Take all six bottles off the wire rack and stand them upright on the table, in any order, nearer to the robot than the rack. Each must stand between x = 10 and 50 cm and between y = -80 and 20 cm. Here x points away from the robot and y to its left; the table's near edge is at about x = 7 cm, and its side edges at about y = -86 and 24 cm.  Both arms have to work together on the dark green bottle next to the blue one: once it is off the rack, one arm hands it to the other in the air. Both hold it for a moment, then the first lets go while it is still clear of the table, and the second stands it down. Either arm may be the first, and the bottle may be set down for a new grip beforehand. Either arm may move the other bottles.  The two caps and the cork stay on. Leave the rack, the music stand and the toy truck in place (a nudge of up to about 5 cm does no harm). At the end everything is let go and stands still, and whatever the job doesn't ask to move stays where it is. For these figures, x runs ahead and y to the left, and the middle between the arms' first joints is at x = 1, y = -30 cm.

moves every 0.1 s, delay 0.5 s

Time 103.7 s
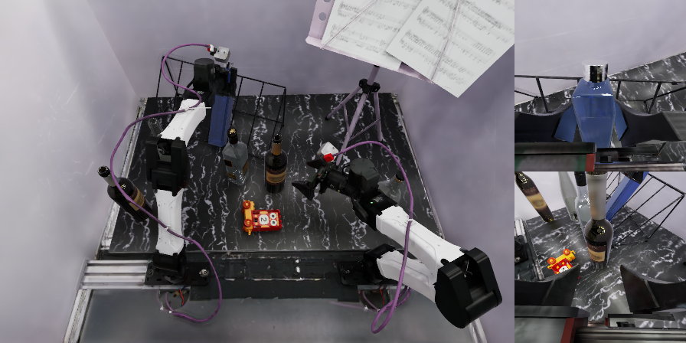C560 R526692361419520555557501582085 L463685452528532591595501470061

L483432465527500491490
L482434461528500492490
L482436458528501492490
L481440453526501493490
L480442450525501494490
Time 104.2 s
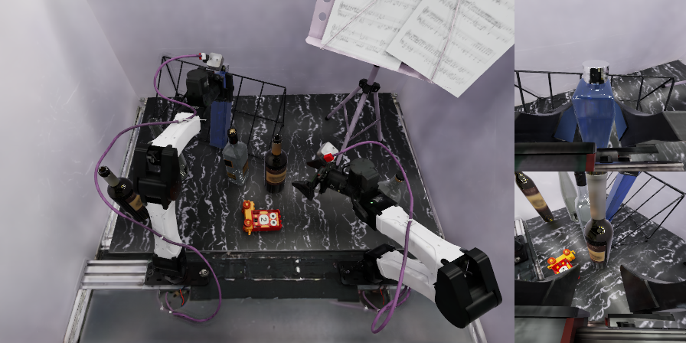C560 R526692361419520555557501582085 L461679442530517594595499470060

L485446461522501495490
L485449460521500496490
L485452458520500497490
L484453458520500497490
L483453454519498498490
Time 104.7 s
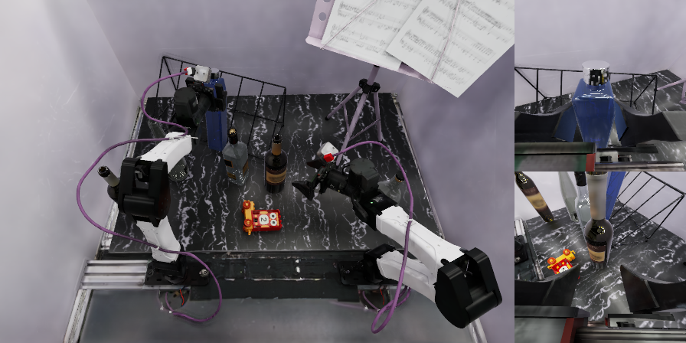C560 R526692361419520555557501582085 L456674429529502596596498471060

L483446453521497498490
L484443452522496498490
L486448451522494499490
L488456453521492499490
L490468455519490500490
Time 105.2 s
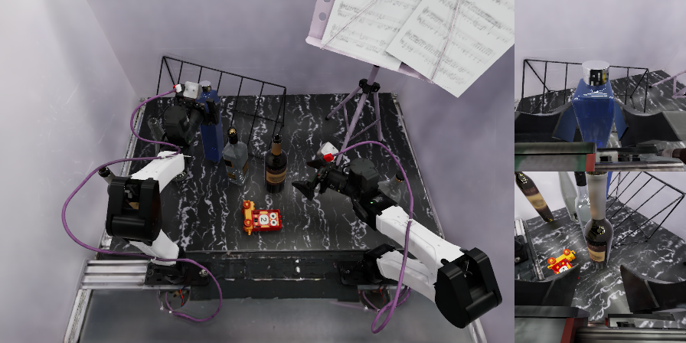C560 R526692361419520555557501582085 L452676416529500596596496471060

L492479466517491500490
L495481477518494500490
L493479487519495500490
L492485490516495501490
L494489491514496501490
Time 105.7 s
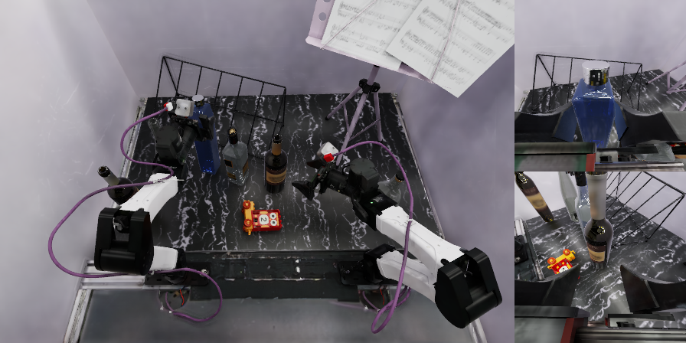C560 R526692361419520555557501582085 L449675399524498597597496476060

L495493492511497501490
L495494493510497501490
L495497495508497502490
L495500495506497502490
L495503496505498502490
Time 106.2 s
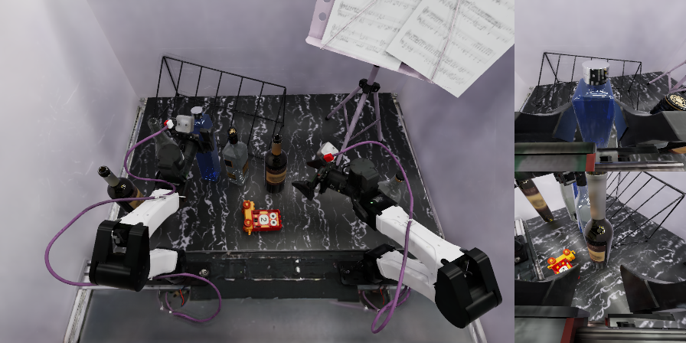C560 R526692361419520555557501582085 L449677394521489597598497479060

L495506495505498502490
L495507496504498502490
L495507495503498502490
L495507495501498502490
L495507495501498502490
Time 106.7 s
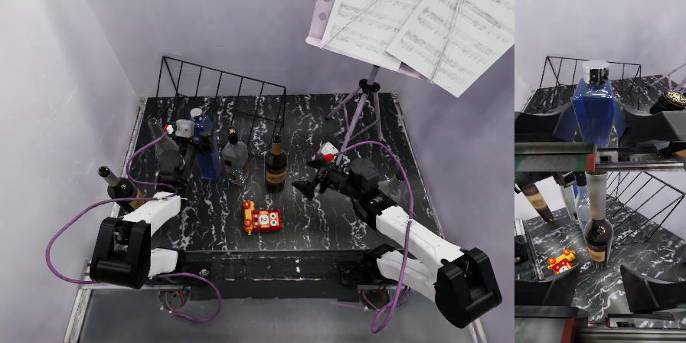C560 R526692361419520555557501582085 L449677394520485597598497479060

L495507496500498502490
L496507496500498502490
L496507496500498502490
L496507498499498502490
L496507499499498502490
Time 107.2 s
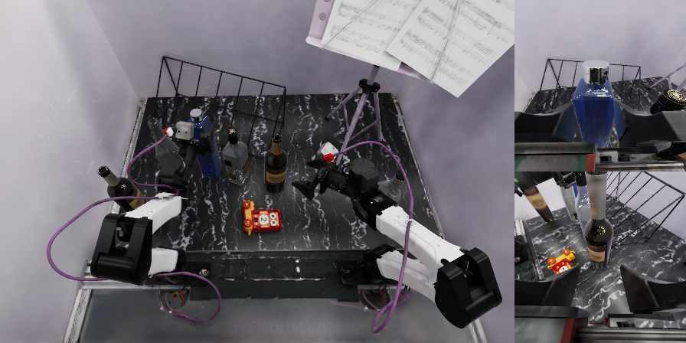C560 R526692361419520555557501582085 L449677393520482596598498479060

L497507500498498502490
L498507500498498502490
L498506501497499501490
L498506501497499501490
L499506501497499501490
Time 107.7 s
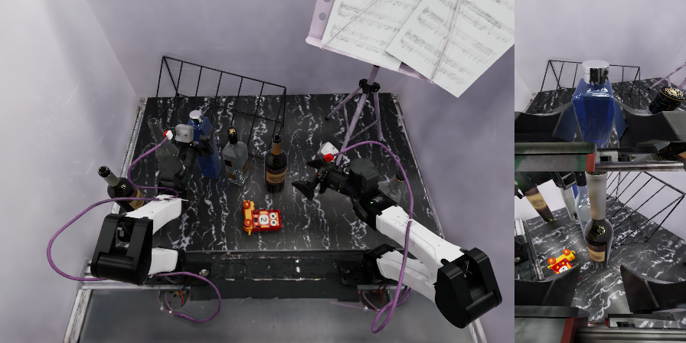C560 R526692361419520555557501582085 L449677392520479596598499479060

L500506500497500501490
L500506500497500501490
L500506500
L501506500
L501506501
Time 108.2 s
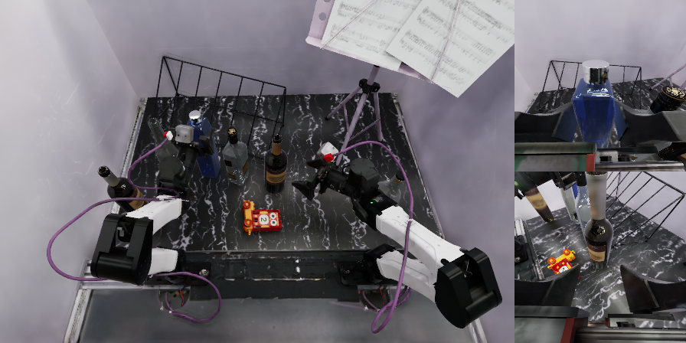C560 R526692361419520555557501582085 L448677392519479596598499481060

L501506501
L502506501
L502506501498501501527
L502505501498501501527
L501504501499501501526
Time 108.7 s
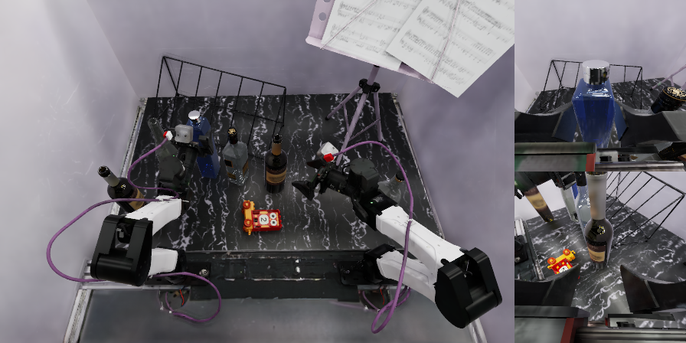C560 R526692361419520555557501582085 L448677392518480596598499481060

L502489499505501498500
L502478499509501496500
L502476499510501496500
L501476499509501496500
L500478495508501497500
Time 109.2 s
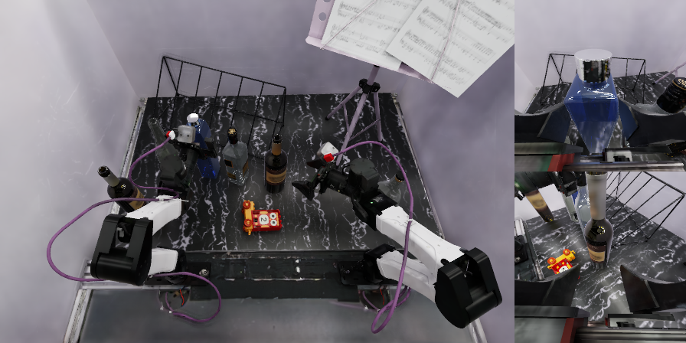C560 R526692361419520555557501582085 L447684393518490598598501482086

L500482491507501497500
L498482480504501498500
L496482471501501498500
L494478464497501499500
L494483464493501500500
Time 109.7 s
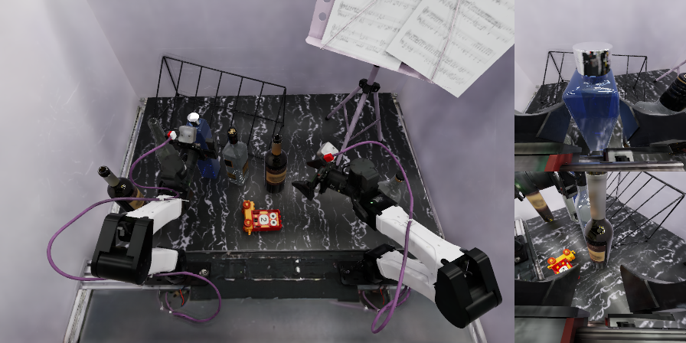C560 R526692361419520555557501582085 L447682392518487597598501482086

L494496472489500501500
L494502475484500502500
L494499474482500502500
L494492477485500502500
L495487479490501501500
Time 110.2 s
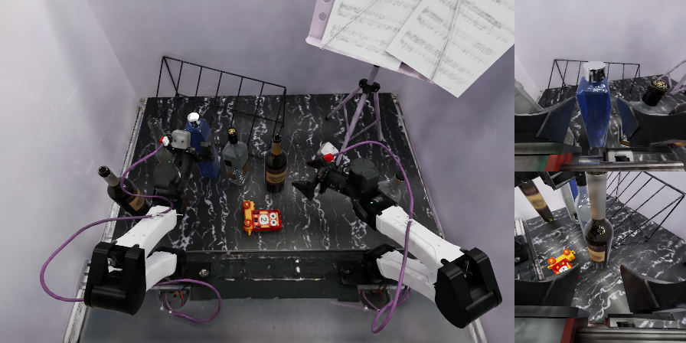C560 R526692361419520555557501582085 L446671382518481596598501481086

L498497489492501501500
L499506496492501501500
L500504498495501500500
L500496499
L500491500
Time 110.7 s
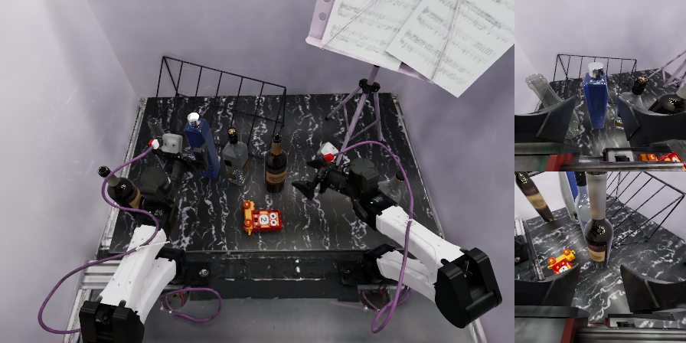C560 R526692361419520555557501582085 L444666371518491598598501482086

L500489500
L500489500
L500490500
L500495500
hold
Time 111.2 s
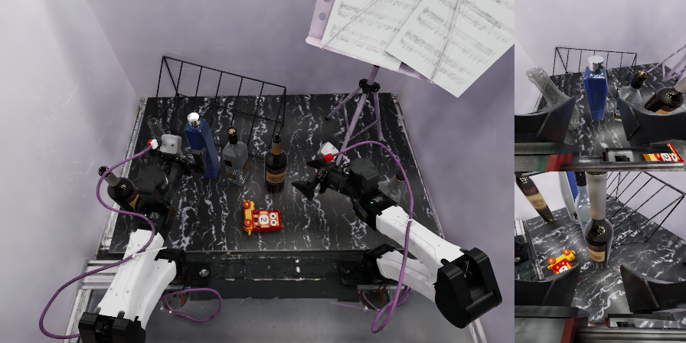C560 R526692361419520555557501582085 L443670370519500598598501481086

hold
hold
hold
hold
hold
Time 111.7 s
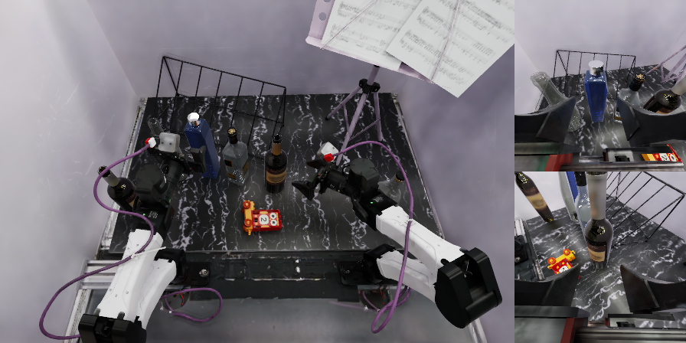C560 R526692361419520555557501582085 L443668370519498598598500481086

hold
hold
hold
hold
hold
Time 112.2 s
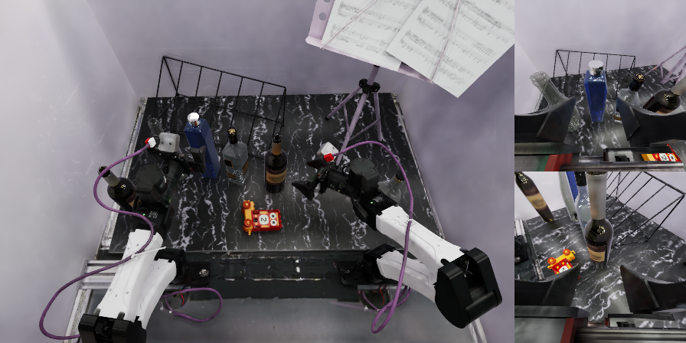C560 R526692361419520555557501582085 L443668370519498598598500481086

hold
hold
hold
hold
hold
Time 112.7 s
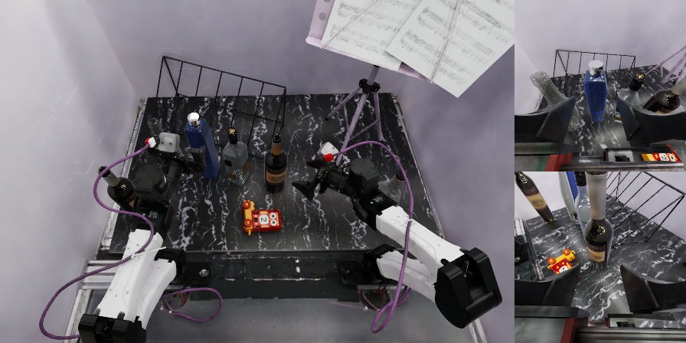C560 R526692361419520555557501582085 L443668370519498598598500481086

done
